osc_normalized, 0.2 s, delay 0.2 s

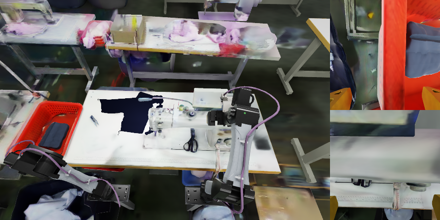R 278 -291 634, 47 2 -88, 3 -100 -1, 93. L 161 686 332, 45 42 -79, 88 -6 47, 69. Camera -135 -45 1306, 56 2 -83, 4 -100 0

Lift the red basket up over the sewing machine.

[0.000, 0.000, 0.000, 0.000, 0.000, 0.000, -1.00, 0.016, 0.016, -0.039, -0.005, -0.006, 0.003, -0.51]
